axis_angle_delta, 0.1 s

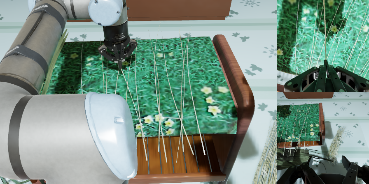R 378 -293 244, 48 1 -88, 0 -100 -1, 88. L 695 138 97, -1 0 -100, 36 -93 -1, 1. Camera -15 8 662, 71 7 -70, 6 -100 -5

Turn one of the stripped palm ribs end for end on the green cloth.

left position: -0.3 -0.2 0.2; rotation: -0.54 0.84 0.12 0.1; gripper: 0.0
